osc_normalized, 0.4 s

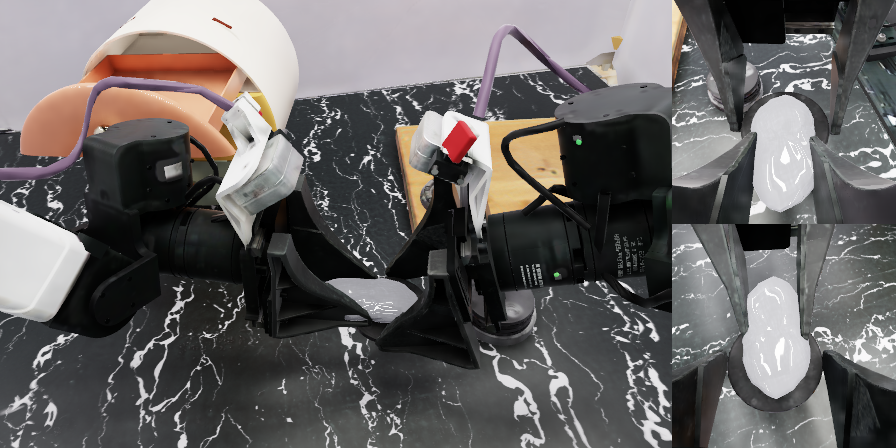R 201 -50 110, 26 91 -33, 96 -28 -2, 69. L 209 -21 113, -21 -97 -11, -98 21 1, 36. Camera -49 4 433, 73 -3 -68, -10 -99 -6

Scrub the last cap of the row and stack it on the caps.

[0.002, 0.004, 0.006, 0.003, -0.004, 0.000, -0.23, -0.023, -0.082, 0.005, -0.009, -0.010, -0.058, 0.46]
